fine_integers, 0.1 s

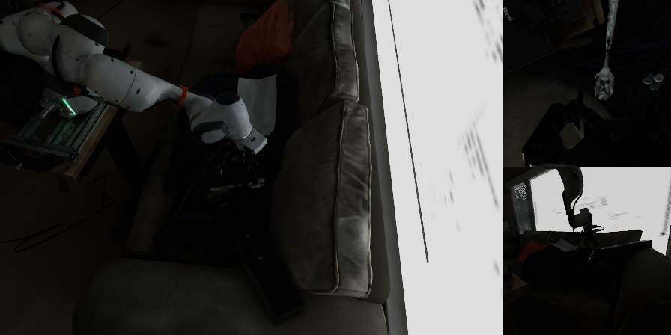R 737 -132 162, 27 -11 -96, -31 93 -20, 72. Camera 905 -796 1269, -14 53 -84, 97 26 0
73659,-13229,16232,-4993,28423,-2297,7151

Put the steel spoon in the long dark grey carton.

74340,-13373,14001,-4847,28768,-2296,3706
